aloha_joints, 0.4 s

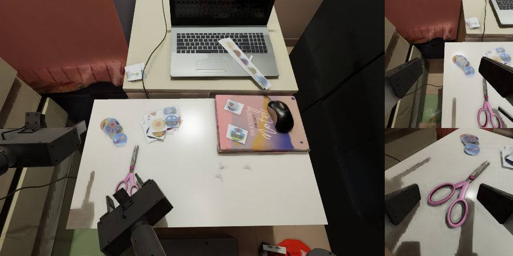R joints 146 -112 -5 75 14 -68 -112, 384 136 29, 58 46 -67, 63 -78 1, 85. L joints -126 -90 142 -119 6 115 -50, 516 263 164, 67 1 -74, 2 -100 0, 86. Camera 313 -39 599, 41 -3 -91, -2 -100 2
[-2.194, -1.562, 2.473, -2.083, 0.102, 2.013, -0.871, 1.00, 2.544, -1.954, -0.085, 1.306, 0.238, -1.182, -1.953, 0.99]

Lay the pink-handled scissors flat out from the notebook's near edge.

[-2.192, -1.561, 2.473, -2.075, 0.098, 2.009, -0.867, 1.00, 2.539, -1.954, -0.092, 1.301, 0.237, -1.170, -1.956, 1.00]
